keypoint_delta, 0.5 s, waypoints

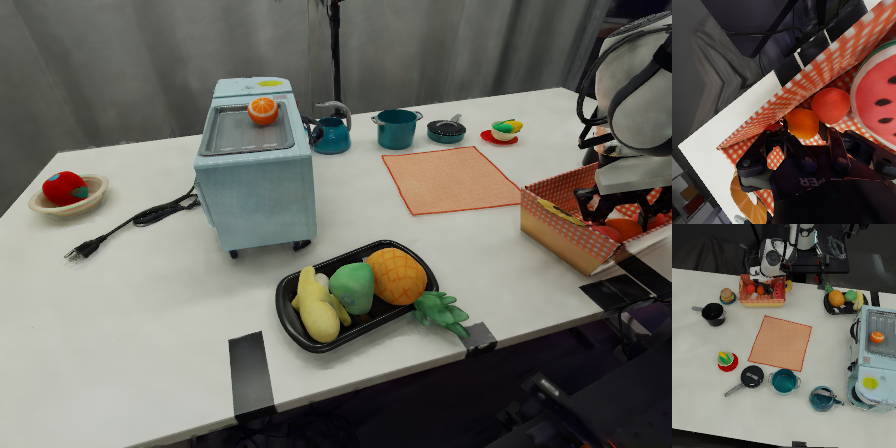R 508 402 461, 32 94 -12, -90 34 27, 55. Camera 437, -2 63 78, 100 3 0

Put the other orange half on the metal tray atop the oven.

R456431517465515516537487492
